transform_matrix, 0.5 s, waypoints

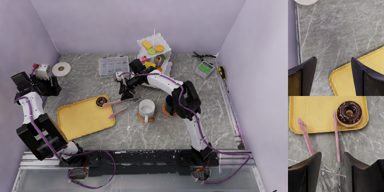R 327 108 100, -26 82 -51, 96 28 -4, 42. L 339 459 163, 81 -9 -58, -11 -99 0, 60. Camera -183 4 944, 52 -3 -86, -1 -100 2
right matrix: -0.106 0.959 -0.262 0.327 0.499 0.279 0.820 0.108 0.860 -0.044 -0.508 0.100; gripper: 0.042
left matrix: 0.579 -0.108 0.808 0.339 -0.059 -0.994 -0.091 0.459 0.813 0.005 -0.582 0.163; gripper: 0.060

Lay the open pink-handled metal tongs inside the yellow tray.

right matrix: -0.159 0.945 -0.286 0.332 0.491 0.327 0.808 0.125 0.857 -0.012 -0.516 0.058; gripper: 0.030
left matrix: 0.579 -0.109 0.808 0.339 -0.059 -0.994 -0.092 0.459 0.813 0.006 -0.582 0.163; gripper: 0.061
